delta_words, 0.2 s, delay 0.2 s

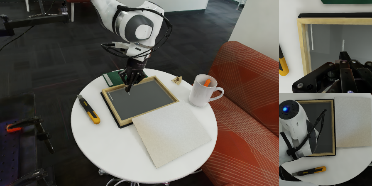R -7 503 575, -22 96 -16, 85 27 44, 1. Camera 551, 6 67 74, 100 -9 0

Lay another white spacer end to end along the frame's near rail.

R left 3 up 18 near 61 tipnear 2 ccw 1 tipleft 8 close 1
